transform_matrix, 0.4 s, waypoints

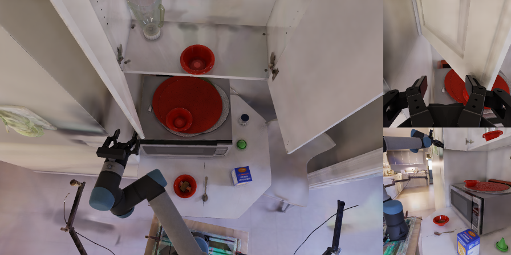R 404 370 712, 94 8 -35, 8 -100 0, 60. Camera 140 55 1596, 36 7 -93, 19 -98 0
matrix: 0.345 0.081 0.935 0.404 0.027 -0.997 0.077 0.370 0.938 -0.001 -0.346 0.712; gripper: 0.060

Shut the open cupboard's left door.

matrix: 0.336 0.126 0.933 0.418 0.046 -0.992 0.118 0.344 0.941 0.003 -0.339 0.713
